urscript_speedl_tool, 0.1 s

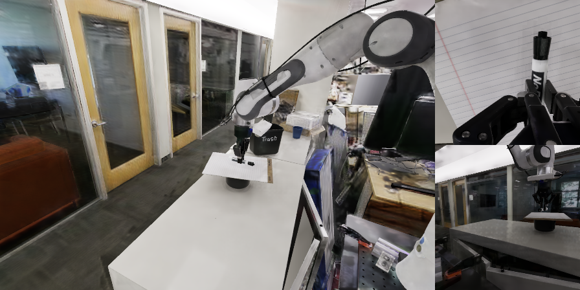R 116 432 836, 0 100 -2, -48 -2 -88, 16. Camera 565, 1 40 92, 100 -3 0

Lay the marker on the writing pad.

speedl(in_tool([0.000, 0.001, 0.026, 0.02, -0.02, 0.02]), a=5)
rq_move(255)
